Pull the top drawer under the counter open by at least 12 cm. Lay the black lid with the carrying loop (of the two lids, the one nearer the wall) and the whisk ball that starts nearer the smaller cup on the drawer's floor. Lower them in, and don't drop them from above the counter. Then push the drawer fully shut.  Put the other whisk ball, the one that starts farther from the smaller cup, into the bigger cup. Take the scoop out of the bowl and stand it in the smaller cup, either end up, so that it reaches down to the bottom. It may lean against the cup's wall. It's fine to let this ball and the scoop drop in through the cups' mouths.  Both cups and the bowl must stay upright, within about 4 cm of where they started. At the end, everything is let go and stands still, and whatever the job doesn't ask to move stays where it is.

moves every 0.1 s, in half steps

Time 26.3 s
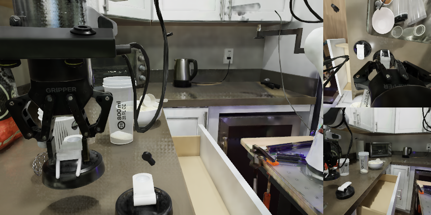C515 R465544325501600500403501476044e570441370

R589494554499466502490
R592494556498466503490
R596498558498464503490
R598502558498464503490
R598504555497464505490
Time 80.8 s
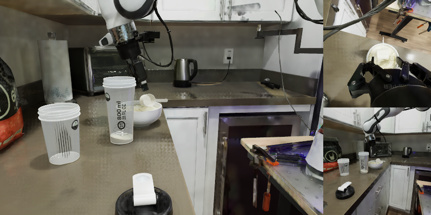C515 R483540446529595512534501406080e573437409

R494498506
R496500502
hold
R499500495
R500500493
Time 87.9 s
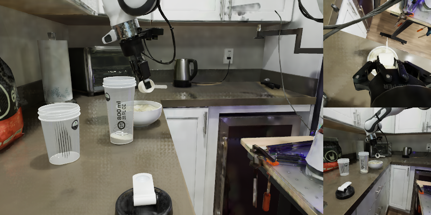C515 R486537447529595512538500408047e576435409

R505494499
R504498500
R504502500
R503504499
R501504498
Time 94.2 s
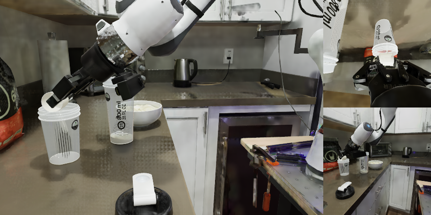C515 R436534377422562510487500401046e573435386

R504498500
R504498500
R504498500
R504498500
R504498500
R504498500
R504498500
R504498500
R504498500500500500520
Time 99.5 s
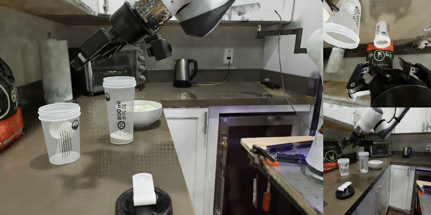C515 R453514375422562511487501401088e596423390

hold
hold
hold
hold
hold
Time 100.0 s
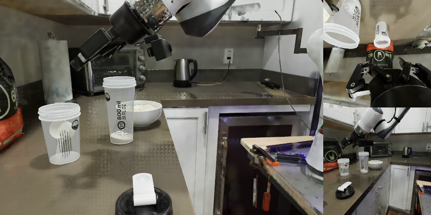C515 R453514375422562511487501401088e596423390

done
